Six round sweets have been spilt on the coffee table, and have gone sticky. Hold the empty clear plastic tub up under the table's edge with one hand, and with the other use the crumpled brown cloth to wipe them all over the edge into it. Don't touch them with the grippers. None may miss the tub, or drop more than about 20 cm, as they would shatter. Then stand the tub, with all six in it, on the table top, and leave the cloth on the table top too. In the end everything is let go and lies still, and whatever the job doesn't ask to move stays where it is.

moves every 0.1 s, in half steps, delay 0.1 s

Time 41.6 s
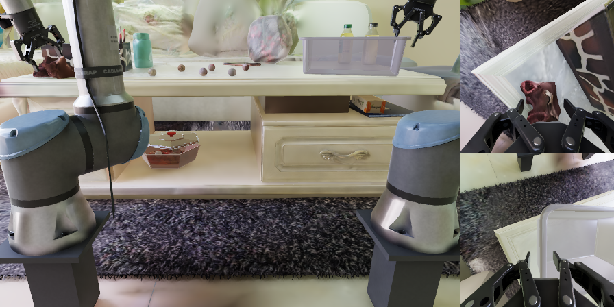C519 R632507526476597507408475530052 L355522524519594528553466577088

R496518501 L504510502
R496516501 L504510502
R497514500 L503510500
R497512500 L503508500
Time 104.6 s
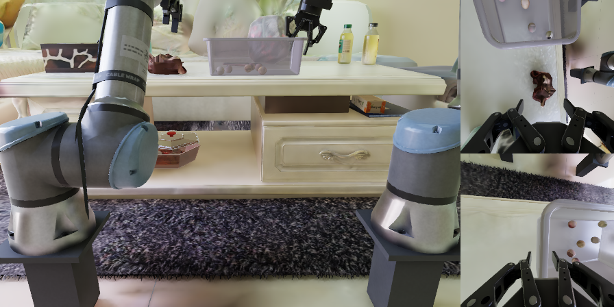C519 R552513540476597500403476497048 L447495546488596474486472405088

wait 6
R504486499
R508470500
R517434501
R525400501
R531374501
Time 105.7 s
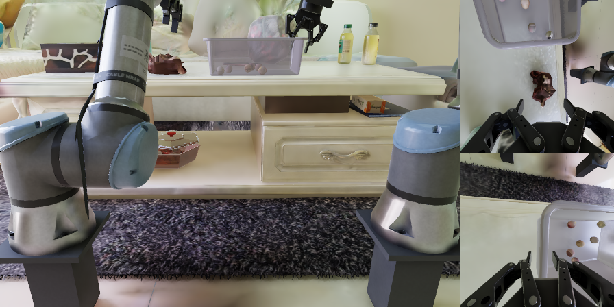C519 R553510540476597500403476497048 L447495546488596474486472405088

R537358502
R533372500
R528394501
R520428501
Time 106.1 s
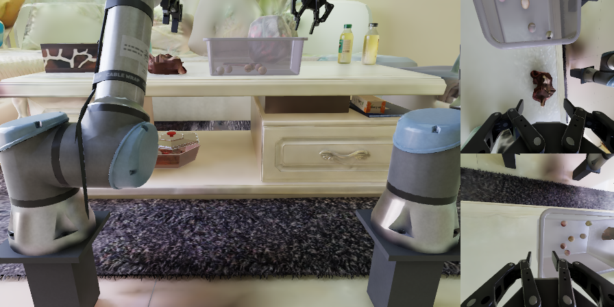C519 R557495540476597500403476497048 L447495546488596474486472405088

R513456499
R507476499
R503488500
R503494500
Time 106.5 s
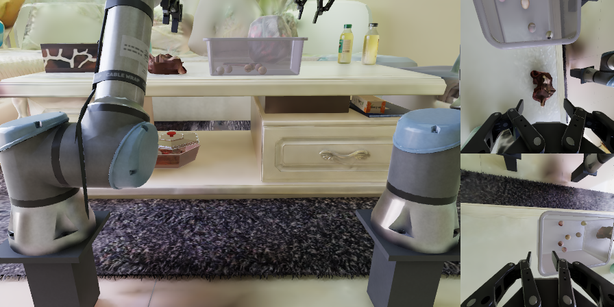C519 R559488540476597500403476497048 L447495546488596474486472405088

hold
hold
hold
hold
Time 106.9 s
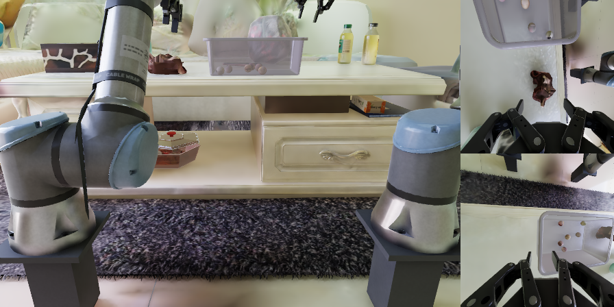C519 R559487540476597500403476497048 L447495546488596474486472405088

hold
hold
hold
hold
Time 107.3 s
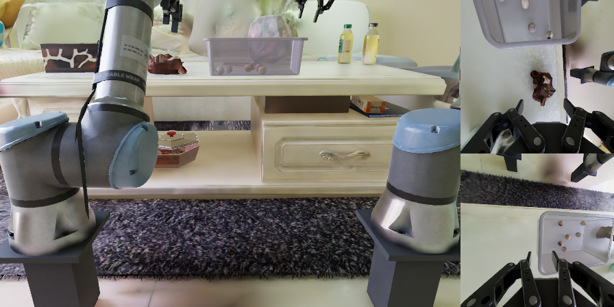C519 R559487540476597500403476497048 L447495546488596474486472405088

hold
hold
hold
hold
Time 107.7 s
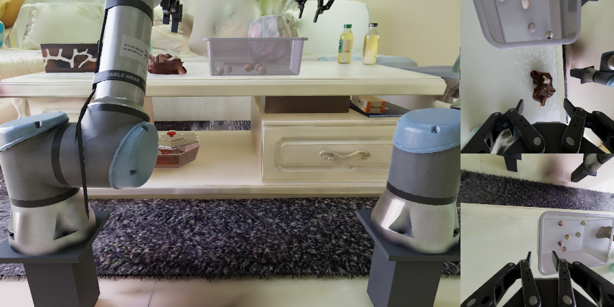C519 R559487540476597500403476497048 L447495546488596474486472405088

hold
hold
hold
hold
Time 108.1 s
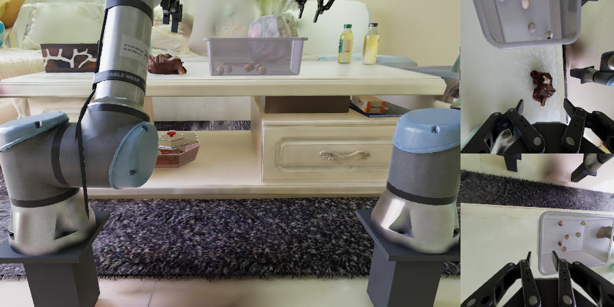C519 R559487540476597500403476497048 L447495546488596474486472405088

done
